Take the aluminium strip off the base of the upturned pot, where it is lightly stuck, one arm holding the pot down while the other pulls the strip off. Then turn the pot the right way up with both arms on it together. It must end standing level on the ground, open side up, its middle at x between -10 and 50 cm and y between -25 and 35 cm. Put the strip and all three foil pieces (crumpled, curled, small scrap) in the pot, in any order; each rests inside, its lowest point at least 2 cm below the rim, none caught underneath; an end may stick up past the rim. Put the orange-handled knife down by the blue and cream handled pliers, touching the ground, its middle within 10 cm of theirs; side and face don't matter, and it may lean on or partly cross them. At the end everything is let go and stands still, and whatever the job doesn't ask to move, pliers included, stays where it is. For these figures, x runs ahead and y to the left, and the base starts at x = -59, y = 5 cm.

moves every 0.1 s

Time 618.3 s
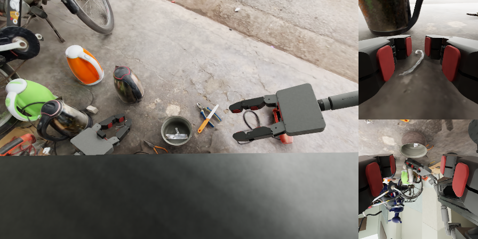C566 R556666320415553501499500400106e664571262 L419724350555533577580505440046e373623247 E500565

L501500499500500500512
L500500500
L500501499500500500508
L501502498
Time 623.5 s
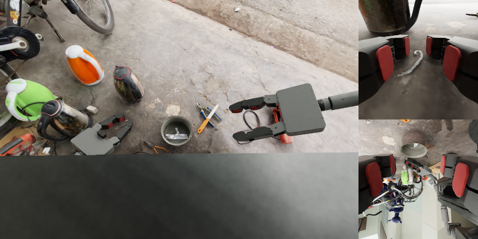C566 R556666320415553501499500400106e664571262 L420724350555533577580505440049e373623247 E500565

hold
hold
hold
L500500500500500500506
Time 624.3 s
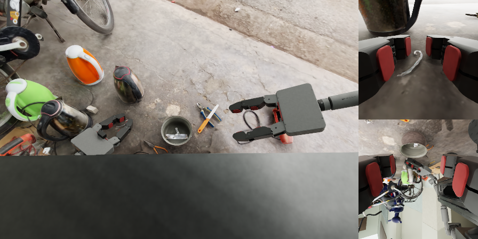C566 R556666320415553501499500400106e664571262 L420724350555533577580505440048e373623247 E500565

L500501500500500500509
hold
L500501500500500500509
hold
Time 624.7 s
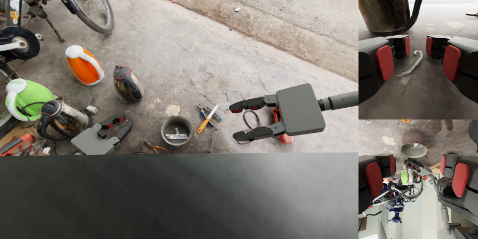C566 R556666320415553501499500400106e664571262 L420724350555533577580505440049e373623247 E500565

hold
L500501500500500500495
L499501499500500500495
L499501499500500500508
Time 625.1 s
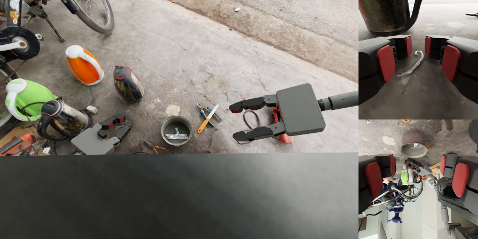C566 R556666320415553501499500400106e664571262 L420724350555533577580505440037e373623247 E500565

hold
L500500500501500500507
hold
hold
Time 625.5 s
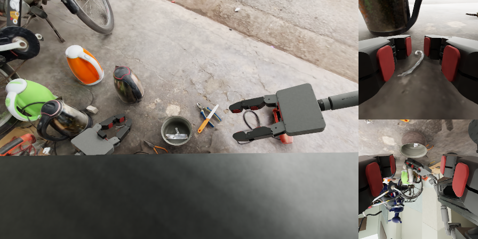C566 R556666320415553501499500400106e664571262 L420724350555533577580505440038e373623247 E500565

hold
L500501500500500500508
hold
L500501499500501500508
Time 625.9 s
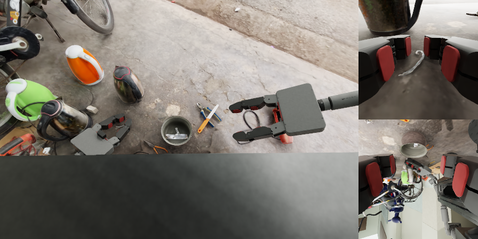C566 R556666320415553501499500400106e664571262 L420724350555533577580505440037e373623247 E500565

hold
L500501500500500500508
hold
L500501500500500500506
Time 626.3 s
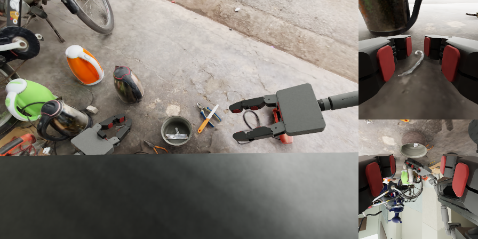C566 R556666320415553501499500400106e664571262 L420724350555533577580505440040e373623247 E500565

hold
L499501500501500500505
hold
hold
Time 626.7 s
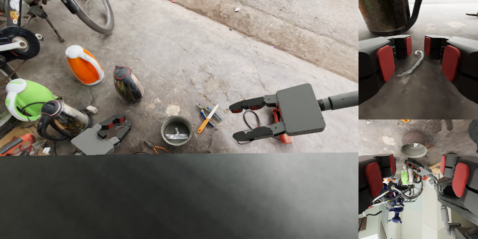C566 R556666320415553501499500400106e664571262 L420724350555533577580505441040e373623247 E500565

hold
L500501500500501500505
hold
L500500500500500500509
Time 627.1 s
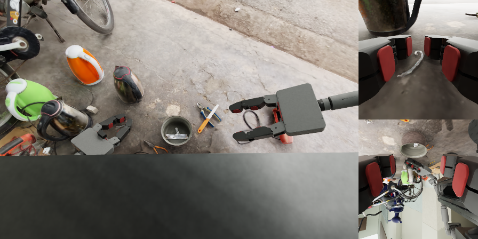C566 R556666320415553501499500400106e664571262 L420724350555533577580505440040e373623247 E500565

hold
hold
hold
hold
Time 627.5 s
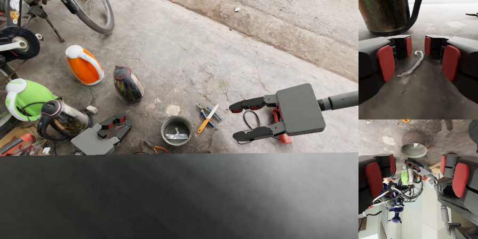C566 R556666320415553501499500400106e664571262 L420724350555533577580505440041e373623247 E500565

hold
hold
hold
L500501500500500500505
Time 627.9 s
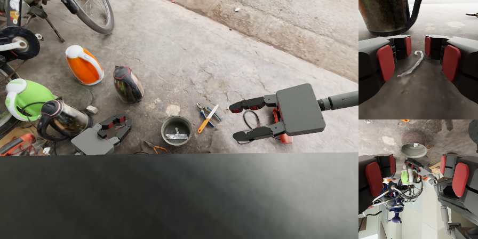C566 R556666320415553501499500400106e664571262 L420724350555533577580505440039e373623247 E500565

hold
hold
hold
L500501500500500500505
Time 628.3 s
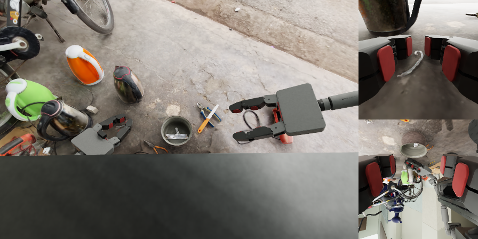C566 R556666320415553501499500400106e664571262 L420724350555533577580505440039e373623247 E500565

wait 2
L499501499
L499501497
L498502497
L498502497500500500505
L499501498
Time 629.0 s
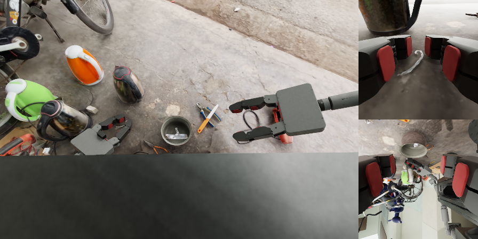C566 R556666320415553501499500400106e664571262 L420724349555533577580505441040e373623247 E500565

hold
hold
hold
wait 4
L499502498500500500495
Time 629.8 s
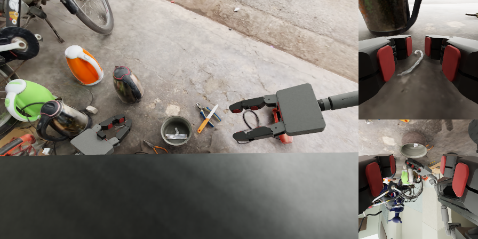C566 R556666320415553501499500400106e664571262 L420724349555533577580505440033e372623247 E500565

L499502497500500500495
L499502498500500500505
hold
L499501500500500500509
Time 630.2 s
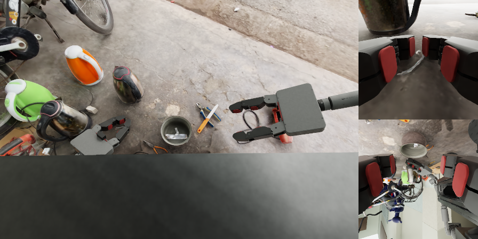C566 R556666320415553501499500400106e664571262 L420724348555533577580505441029e372623246 E500565

hold
hold
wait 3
L500499500
L500496500
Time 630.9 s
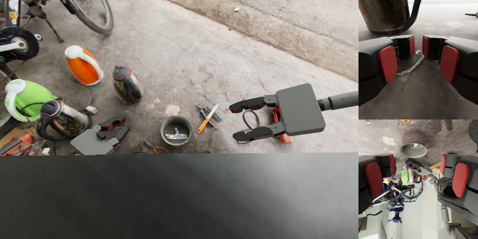C566 R556666320415553501499500400106e664571262 L420724348555533577580505440029e372623245 E500565

L499482498498501502540
L498468496496502505540e502499397
L499474496490503511540e484494391
L503477496487504515540e455484412
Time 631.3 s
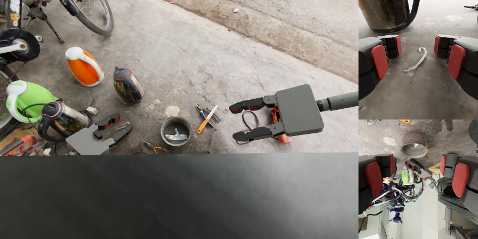C566 R561670319415553501499500400106e668573261 L420727344555540573578506437088e376626228 E500565

R500503500 L508471500488505516522e425468452
R500503500 L513471501493503511509e435471479
L512478500495503507506e446474502
L505488499496503506500
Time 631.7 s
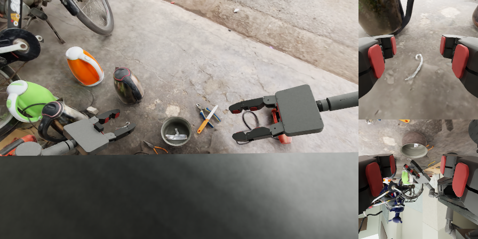C566 R561670318415553500499499400106e668573261 L423720343551559562573509432106e356616219 E500565

L498495500493505511500
L500493501491507514500e523520500
L494498500488507518500e526523512
L491498501488506517500
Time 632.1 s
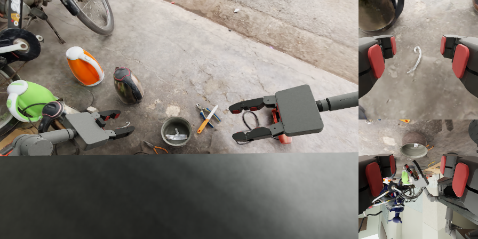C566 R561670318415553500499500400106e668573261 L422719341543577548564511424106e359619223 E500565

L495497501489506515500
L497496500489507515500
L498496500489507514500
L498496500488506514500
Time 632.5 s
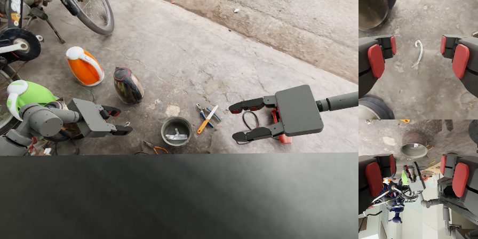C566 R561670318415553500499500400106e668573261 L422718341530591530554510417106e364620244 E500565

L498496500488506514500
L499495501489506514500
L499496501489506515500
L500497501489507515500
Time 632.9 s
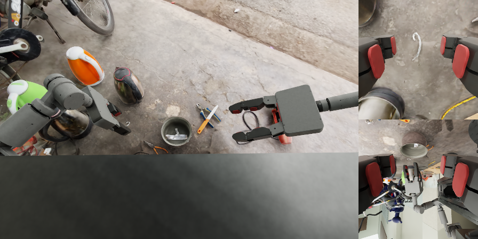C566 R561670318415553500499500400106e668573261 L421718340511599511545505411106e373616267 E500565

L500498502493504509500
L500499502497502503500
L501501501498501502500
L500503499498501502500
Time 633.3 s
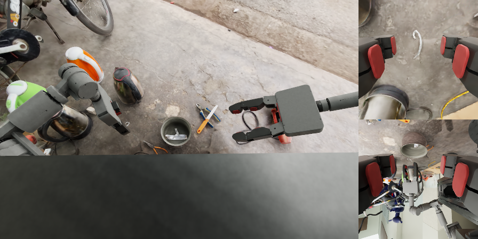C566 R561670318415553500499500400106e668573261 L421718340505600505542502409106e380612276 E500565

L501503498498501502500
L499503500498501502500
L499503500498501502500
L500502499499501502500
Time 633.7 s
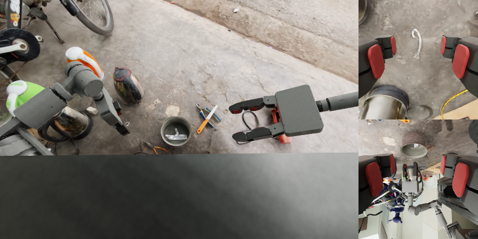C566 R561670318415553500499500400106e668573261 L421720340502600502541501409106e382611279 E500565

L501502499499501502500
L500502499
hold
hold
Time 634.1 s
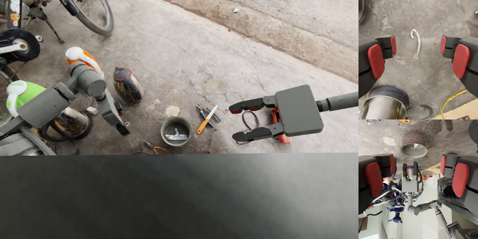C566 R561670318415553500499500400106e668573261 L421720340501600502540501408106e384611280 E500565

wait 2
L501502502499494501500
L503504504499489501500
L504503505500490500500
L503503504500491500500
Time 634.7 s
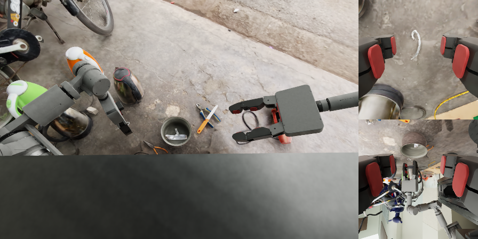C566 R561670318415553500499500400106e668573261 L422722341500600501550500414106e387611281 E500565

L503503504500490500500
L503503504500491500500
L502502503500493500500
L502502503501493500500
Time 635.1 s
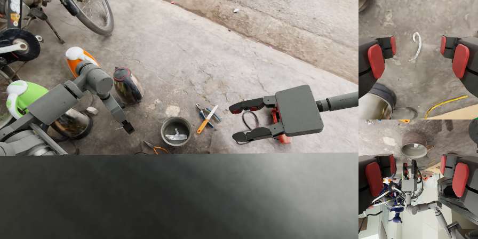C566 R561670318415553500499500400106e668573261 L423723342500600501561501420106e390611281 E500565

L502502503501493500500
L502502503500494500500
L502502502500495500500
L502502502500494500500
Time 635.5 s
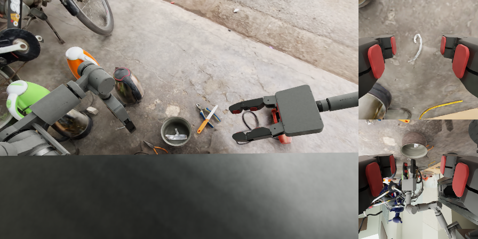C566 R561670318415553500499500400106e668573261 L423724343499600501567501426106e392611281 E500565

L501501502500495500500
L502501502500495500500
L502502503500495500500
L502502503500494500500
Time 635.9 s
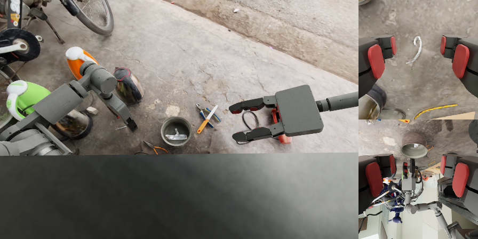C566 R561670318415553500499500400106e668573261 L424725344499600501573501431106e394611282 E500565

L502501502500494500500
L502502502500494500500
L501502502500495500500
hold
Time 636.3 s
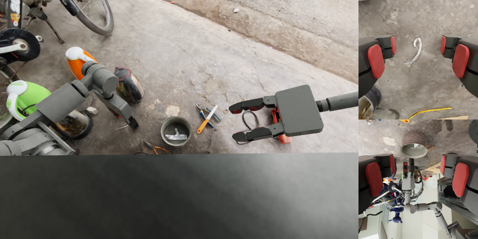C566 R561670318415553500499500400106e668573261 L425726345499600501578501437106e395610282 E500565

hold
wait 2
L500501500
L501502500
L500503500
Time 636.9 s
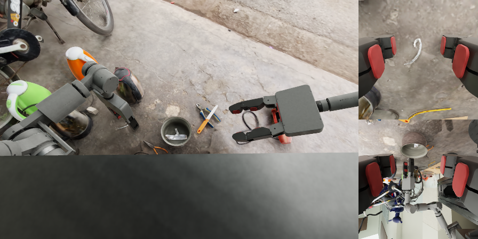C566 R561670318415553500499500400106e668573261 L425727345499600501578501437106e395610282 E500565

L500503500
hold
L500502500
hold
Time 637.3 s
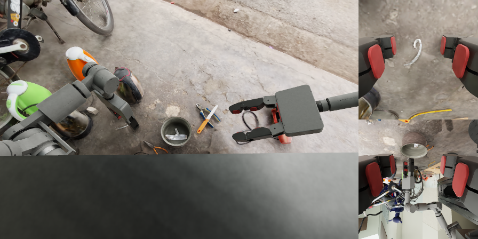C566 R561670318415553500499500400106e668573261 L425727345499600501578501437106e396610282 E500565

L500502500
L500502500
L500502500
L500502500
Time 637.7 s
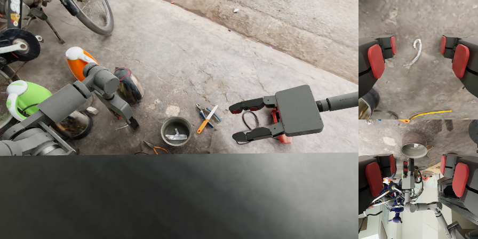C566 R561670318415553500499500400106e668573261 L425728345499600501578501438106e396610282 E500565

L500502500
hold
L500502500
L500502500
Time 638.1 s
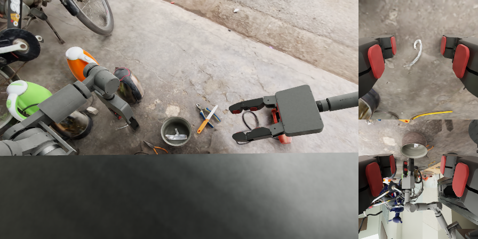C566 R561670318415553500499500400106e668573261 L425729345499600501578501437106e396610282 E500565

L500500500
L500500500
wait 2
L500500500501500499460
L500500500502500497460
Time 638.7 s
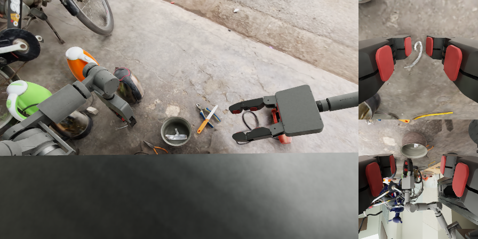C566 R561670318415553500499500400106e668573261 L425728347501600503578501437056e395611282 E500565

L499503500501500498506
L499503499500500499487
L501501500500500500510
L501501500501500500506
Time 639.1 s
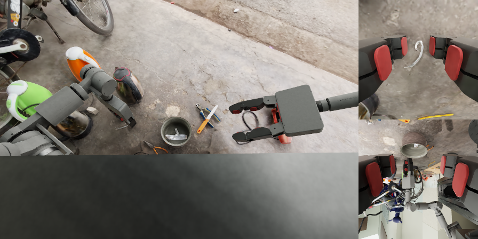C566 R561670318415553500499500400106e668573261 L425729346502600503578501438049e394612281 E500565

hold
L500500499500500500516
hold
hold
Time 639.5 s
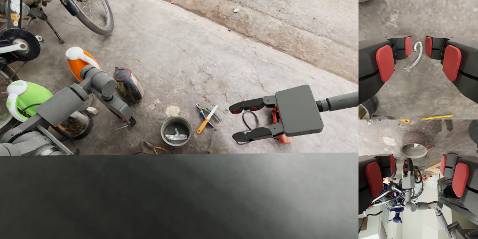C566 R561670318415553500499500400106e668573261 L425729346502600503578501438051e394612280 E500565

L500500500500500500517
hold
L500500500500500500508
L500500500500500500511
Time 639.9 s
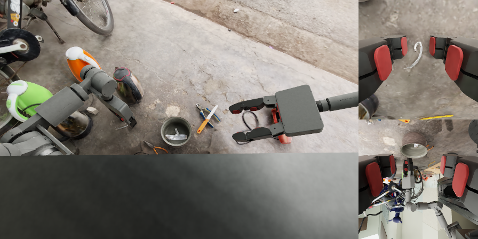C566 R561670318415553500499500400106e668573261 L425729346502600503578501438054e394612280 E500565

hold
L500500500500500500509
L500500500500500500506
hold
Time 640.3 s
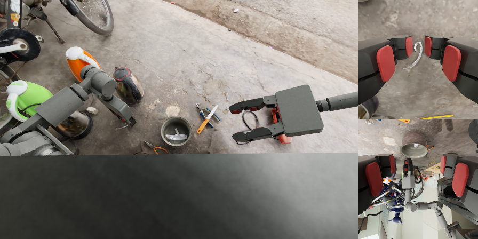C566 R561670318415553500499500400106e668573261 L425729346502600503578501438049e394612280 E500565

L500500500500500500514
hold
hold
L499499500500500500515
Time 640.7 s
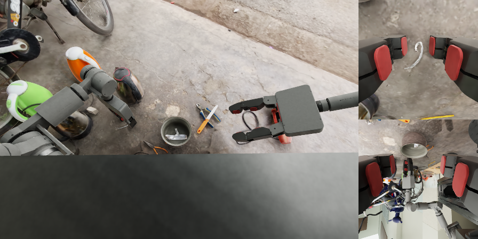C566 R561670318415553500499500400106e668573261 L425729346502600504578501437057e394612280 E500565

hold
L501500500500500500508
L500500500500500500513
hold
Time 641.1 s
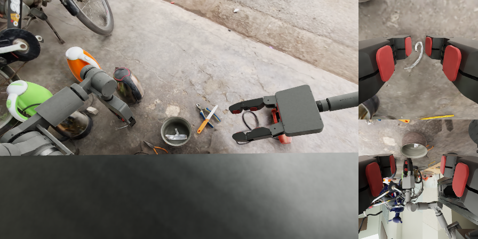C566 R561670318415553500499500400106e668573261 L425729346502600504578501437051e394612280 E500565

L500500500500500500514
hold
hold
L500499500500500500514
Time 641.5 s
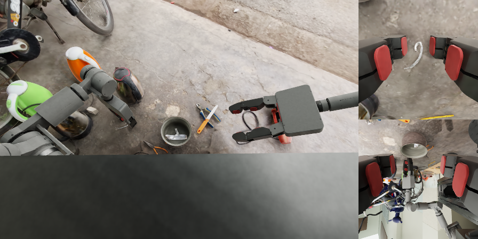C566 R561670318415553500499500400106e668573261 L425729346502600503578501437058e394612280 E500565

hold
L500500500500500500506
L500500500500500500516
hold
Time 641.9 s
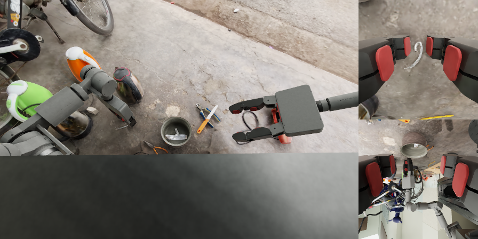C566 R561670318415553500499500400106e668573261 L425729346502600503578501437050e394612280 E500565

L500500500500500500510
L500500500500500500508
hold
L500499500500500500515
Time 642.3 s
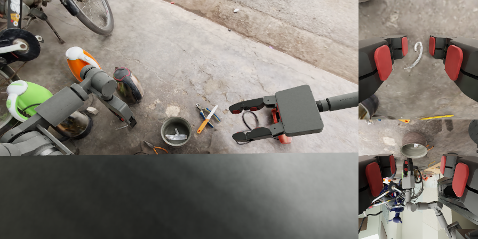C566 R561670318415553500499500400106e668573261 L425729346502600503578501437060e394612280 E500565

hold
hold
L500500500500500500514
hold
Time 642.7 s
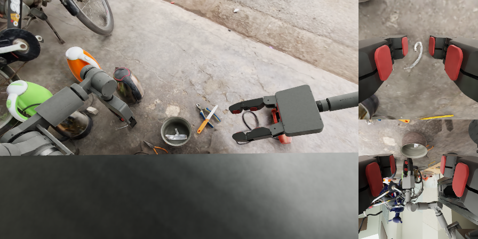C566 R561670318415553500499500400106e668573261 L425729346502600503578501438048e394612280 E500565

hold
L500500500500500500519
hold
L500500500500500500508
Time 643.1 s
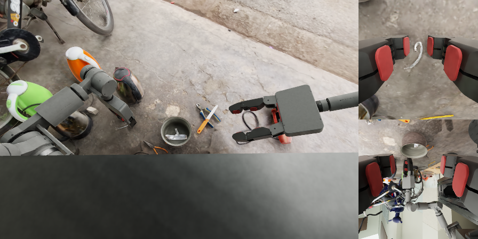C566 R561670318415553500499500400106e668573261 L425729346502600503578501438056e394612280 E500565

L500500500500500500511
hold
L500499500500500500513
hold
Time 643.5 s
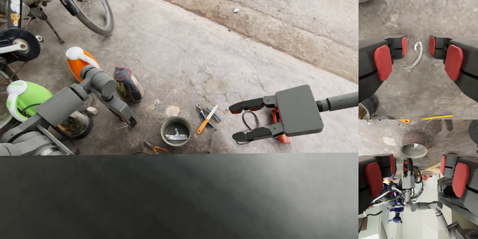C566 R561670318415553500499500400106e668573261 L425729346502600503578501438048e394612280 E500565

hold
L500500500500500500516
hold
hold
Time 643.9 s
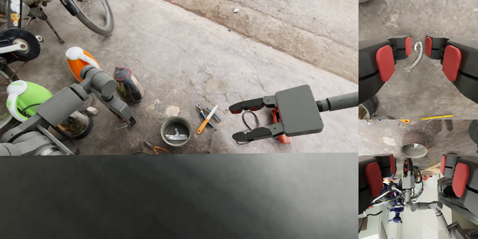C566 R561670318415553500499500400106e668573261 L425729346502600503578501438051e394612280 E500565

L500500500500500500518
hold
L499500500500500500506
L500500499500500500511
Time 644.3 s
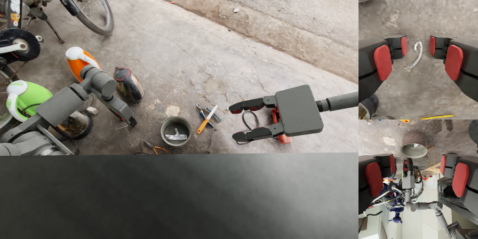C566 R561670318415553500499500400106e668573261 L425729346502600503578501438053e394612280 E500565

hold
L500500500500500500512
hold
hold
